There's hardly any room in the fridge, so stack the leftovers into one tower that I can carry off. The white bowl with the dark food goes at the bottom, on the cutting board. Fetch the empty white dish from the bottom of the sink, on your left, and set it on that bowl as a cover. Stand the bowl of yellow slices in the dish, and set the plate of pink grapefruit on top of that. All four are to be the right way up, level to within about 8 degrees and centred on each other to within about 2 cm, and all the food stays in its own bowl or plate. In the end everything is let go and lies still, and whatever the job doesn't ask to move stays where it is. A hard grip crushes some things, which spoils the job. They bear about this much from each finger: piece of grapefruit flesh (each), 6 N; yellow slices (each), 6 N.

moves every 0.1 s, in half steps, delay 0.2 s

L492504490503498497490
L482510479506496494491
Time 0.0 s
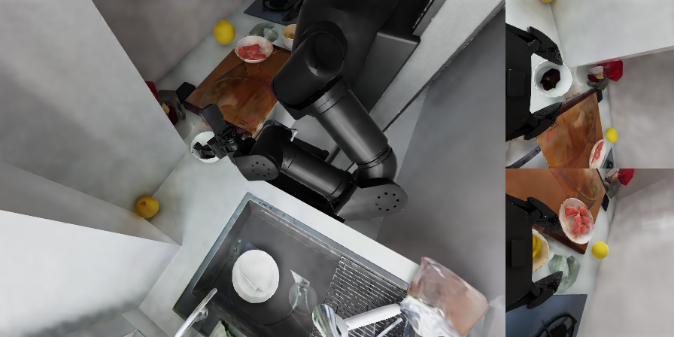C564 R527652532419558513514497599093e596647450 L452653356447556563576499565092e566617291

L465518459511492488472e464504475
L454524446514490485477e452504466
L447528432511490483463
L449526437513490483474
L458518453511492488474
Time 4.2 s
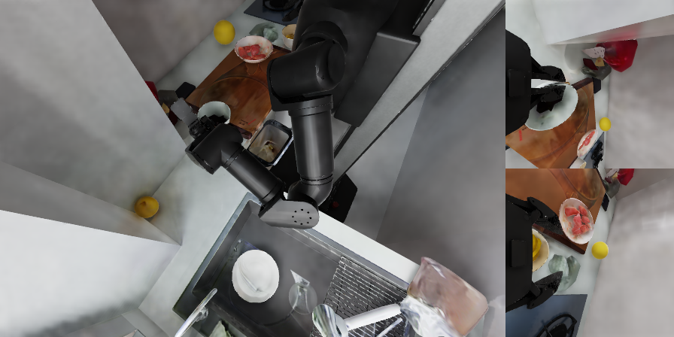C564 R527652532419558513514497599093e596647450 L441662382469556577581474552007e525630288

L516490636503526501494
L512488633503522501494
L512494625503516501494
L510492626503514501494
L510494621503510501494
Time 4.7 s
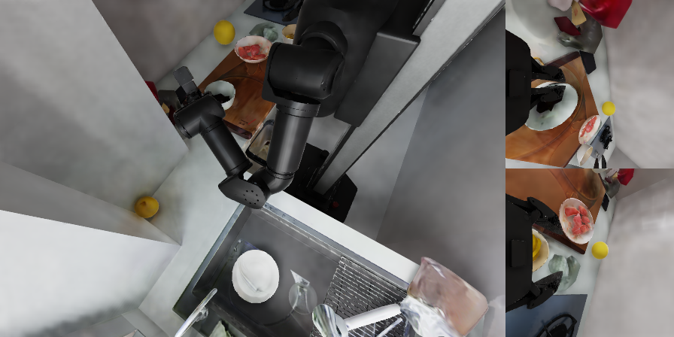C564 R527652532419558513514497599093e596647450 L443663415486557581591475534007e501636303

L510492621503506501494
L512494606
L510492596e474502571
L505492570e478496548
L505490551
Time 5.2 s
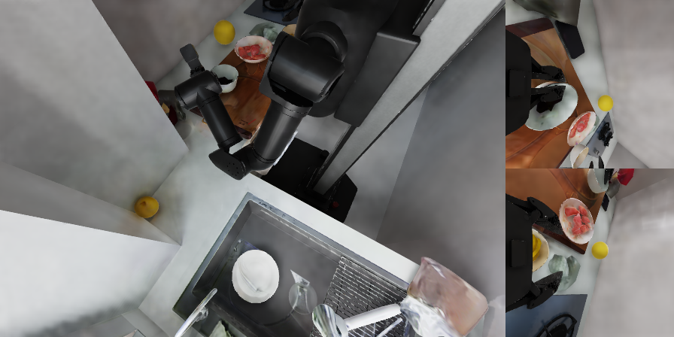C564 R527652532419558513514497599093e596647450 L445664442489557581592475530007e491641324

L504490528
L500488513
L498490505
L497490503
L497490503
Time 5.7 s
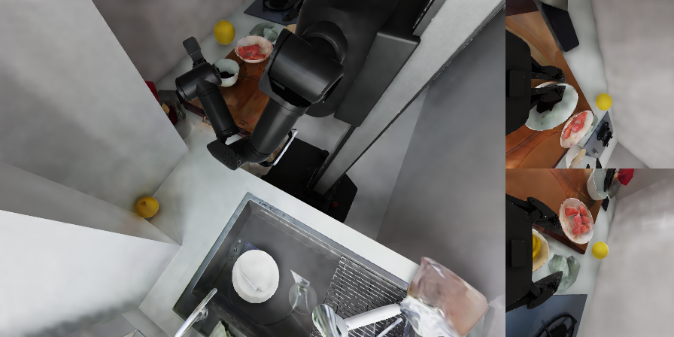C564 R527652532419558513514497599093e596647450 L446664450490557582592475529007e488641331

L499488503
L499490503
L499494503
hold
hold
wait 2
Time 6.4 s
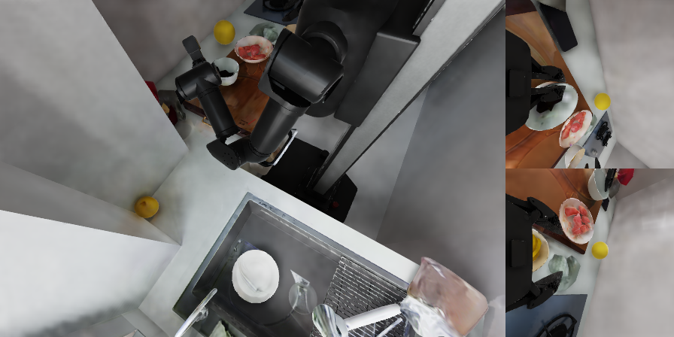C564 R527652532419558513514497599093e596647450 L446663451490556582592475529007e488641331

L500514500502500495494
L501528502506500492494
L501538497502500493494
L504536494
L506520498499500498524
L504510499498500501524
L504508499498500501520
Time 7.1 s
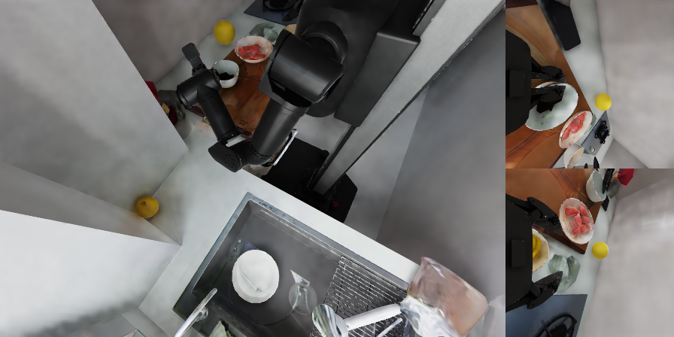C564 R527652532419558513514497599093e596647450 L445668451492554584591470528008e489641329

L503510497497500499507
L503510497
L503510497
L503508497
L501506497
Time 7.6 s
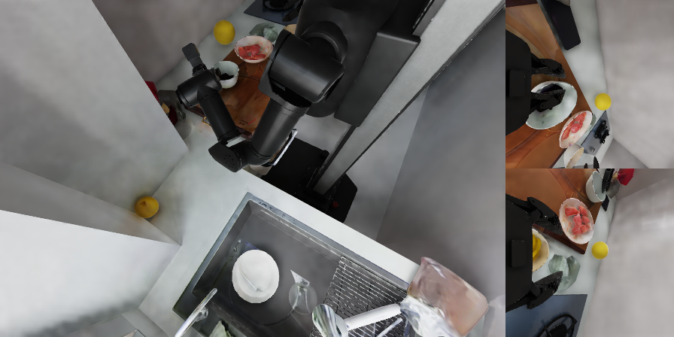C564 R527652532419558513514497599093e596647450 L446668451492554584591470528029e489641329

L501504497
hold
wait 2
L497486492
L495470485
L490446459499498504500
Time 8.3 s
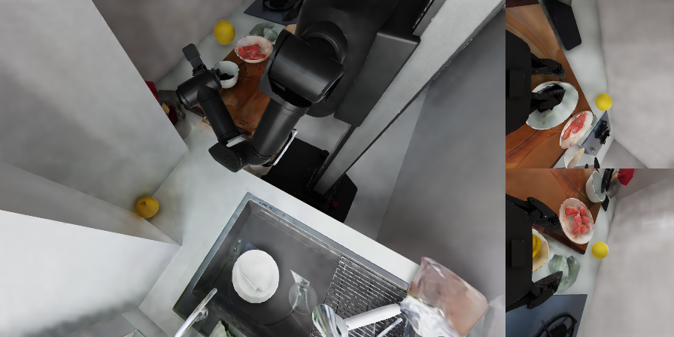C564 R527652532419558513514497599093e596647450 L446668450492555583591470528029e490641328

L487434437499496509500
L496464398494488519500
L508502370490480527500
L525526354486480526505
L525526352486480528505e604460347
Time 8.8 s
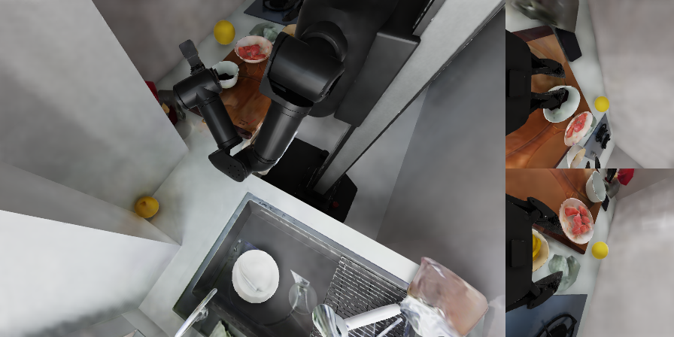C564 R527652532419558513514497599093e596647450 L445659434482556581592480534029e494640318

L524524350486480528506e612434347
L532530349483482525500
L535528350482482521500
L537528350481484519500
L537526350480484515500
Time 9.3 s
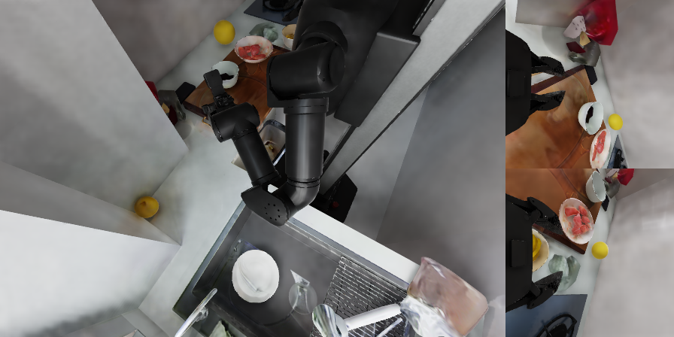C564 R527652532419558513514497599093e596647450 L449664398454557568585507552035e521627285

L539526349481486511500
L537520350480486509500
L537522345477486506500
L536518348475486502500
L535516346475488500500
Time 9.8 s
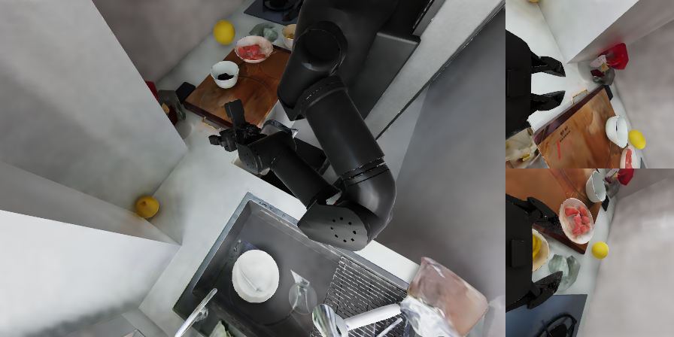C564 R527652532419558513514497599093e596647450 L456668361437558552575528560036e550595271

L533510346475490500500
L535510346472490499500
L535508346472488497500
L534506348473488497500
L534504348473490497500e506432517
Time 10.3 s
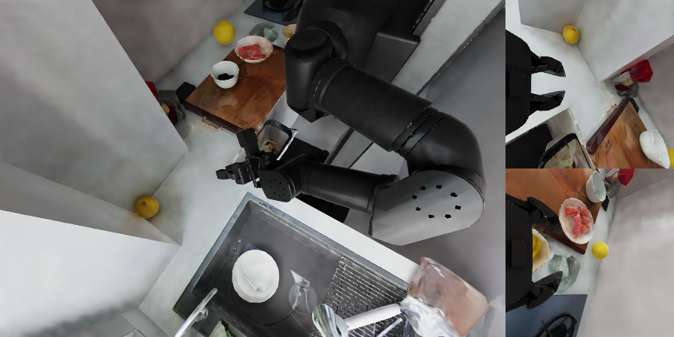C564 R527652532419558513514497599093e596647450 L465671324432566532569542559036e566570275

L534504348474490498500e493438509
L535506350473490497500
L535506352475490496500
L542514358478492497500
L552524363480492496500e485488493
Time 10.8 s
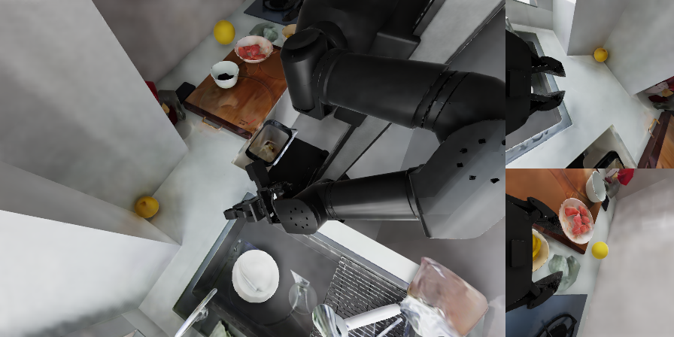C564 R527652532419558513514497599093e596647450 L473672286432572510564554555036e569556280

L570548391487492494500e480502484
L586568417494494489500
L593584451502496489500
L591590475507498491500
L592594489509498490500
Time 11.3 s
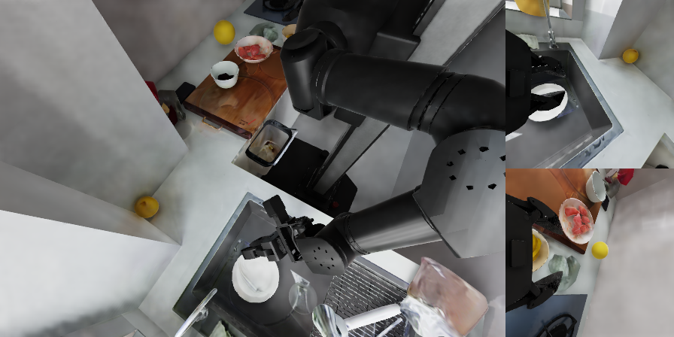C564 R527652532419558513514497599093e596647450 L487681260434575497564558551036e567556279

L592594491509498490500e494564487
L585586494509498490500e492564488
L578582494509500490500
L556560497506500494500
L540544499504500494500
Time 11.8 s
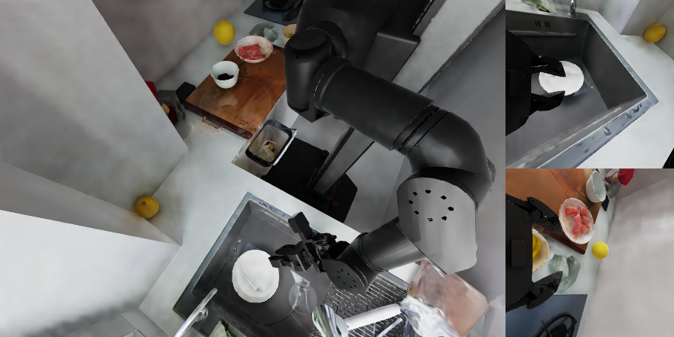C564 R527652532419558513514497599093e596647450 L512704255441581502567548556036e568572276

L516520503
L505508502
L497502503
L498502505
L498502505
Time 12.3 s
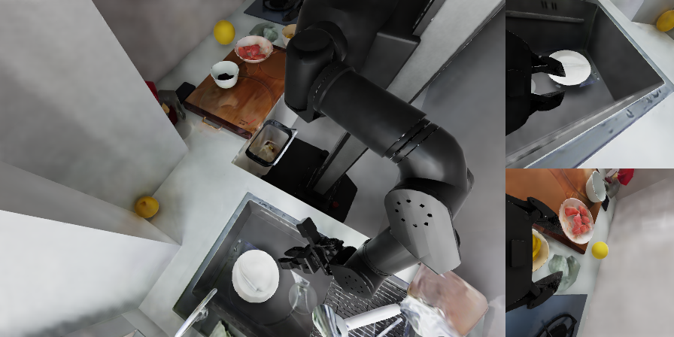C564 R527652532419558513514497599093e596647450 L519711254444583503569544558036e568579276

L498502505
L497500503
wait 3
L493512498
L486526496
L475544496
L470556493
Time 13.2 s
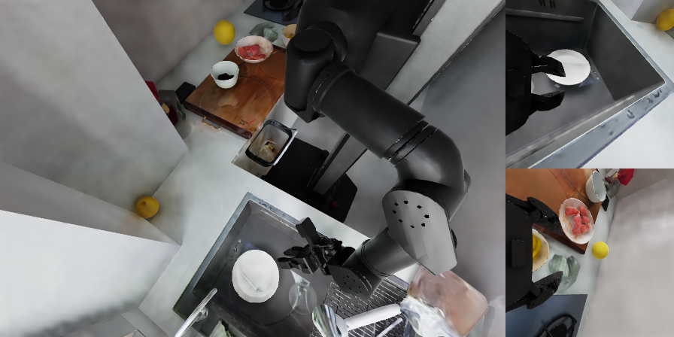C564 R527652532419558513514497599093e596647450 L518713254444583504569544557036e567581276

L470554493
L474548492
L480542492500498500496
L479538495
L482532496500500500493
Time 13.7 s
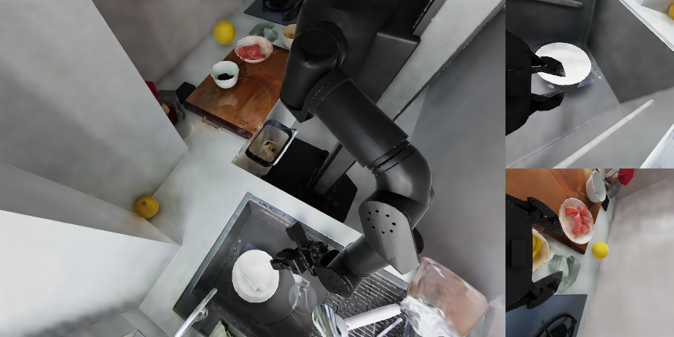C564 R527652532419558513514497599093e596647450 L512725253444583504569544557035e563593275

L482528496498500501494
L490518497498500501468
L497508499500500500470
L501502497500500500481
L502502499500500500492
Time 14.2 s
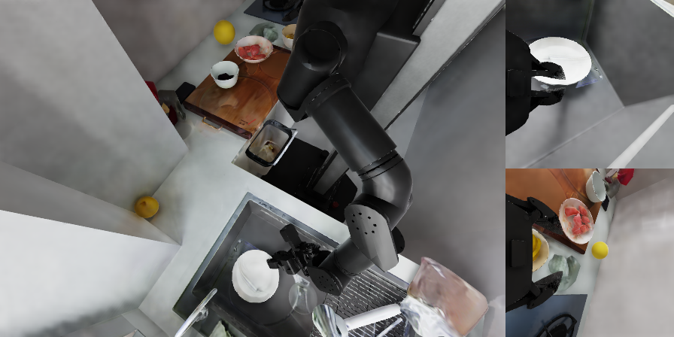C564 R527652532419558513514497599093e596647450 L508731252444582504569544557020e560600276

L502502499500498500492
L502502499500500500492
hold
hold
hold
hold
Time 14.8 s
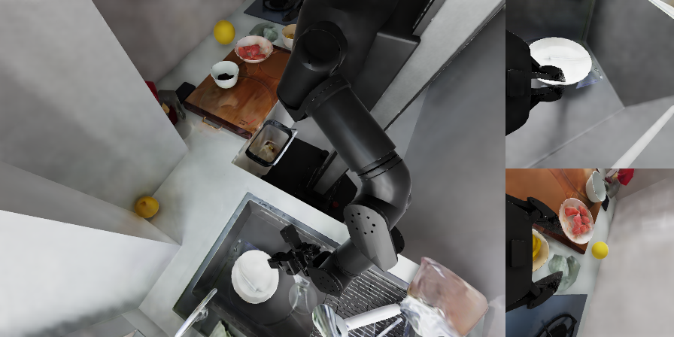C564 R527652532419558513514497599093e596647450 L508731252443582504569545558008e560600276

L502484499498500501492
L501466497497500503492
L499434498494500506493
L498412501493500509494
L496384508493500511500
L492368507491500511500
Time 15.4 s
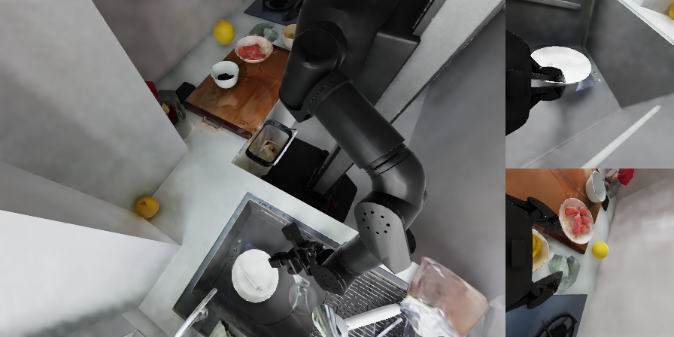C564 R527652532419558513514497599093e596647450 L508725252442581502568547556005e562594275

L488358513490506514500
L485356518490512514496
L479356531492520513496
L473356539491526516496
L462382568494538513496e467400509
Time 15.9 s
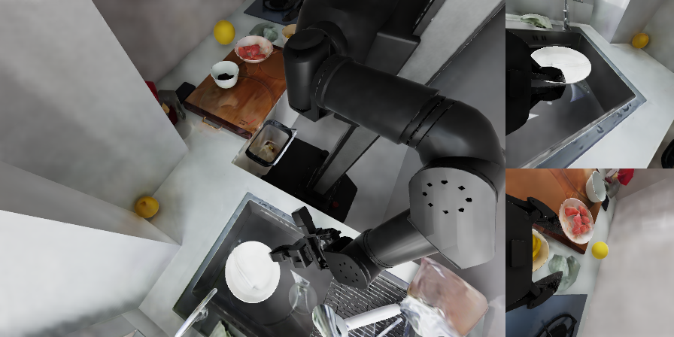C564 R527652532419558513514497599093e596647450 L507695256435576499566557550005e570567278

L458408591496546508496e451412500
L450444619501554502496
L447466622502554499496
L444476625504554499496
L447476627504554499496
